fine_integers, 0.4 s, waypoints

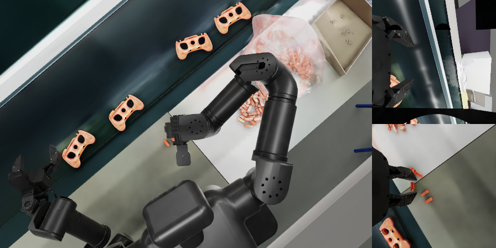R 270 -118 18, 8 -4 -100, 44 90 0, 44. L 480 359 111, 78 -17 -60, -23 -97 -3, 108. Camera 211 -120 1350, 4 -2 -100, -54 -84 0
27007,-11809,1778,6936,29700,-278,4375,47975,35908,11107,27171,-3412,13707,10780

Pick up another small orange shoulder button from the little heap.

26921,-11822,1576,6945,29772,-254,2452,47975,35908,11107,27171,-3412,13707,10780
